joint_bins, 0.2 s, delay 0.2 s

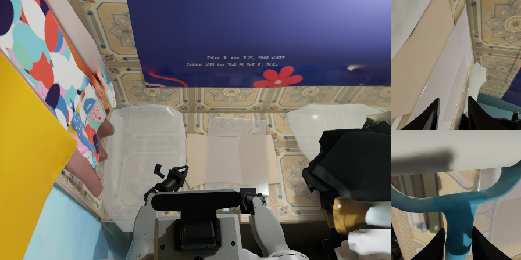R joints 25 -21 7 130 79 -21 85, 336 -225 73, 29 -1 -96, 96 -4 29, 27. L joints -19 5 -11 -114 94 29 -27, 472 29 110, 71 -60 -37, 29 -24 93, 30. Camera -19 8 1353, 49 -2 -87, -4 -100 0

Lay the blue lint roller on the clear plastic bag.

98 128 132 102 121 131 130 0 128 128 128 128 128 128 128 86
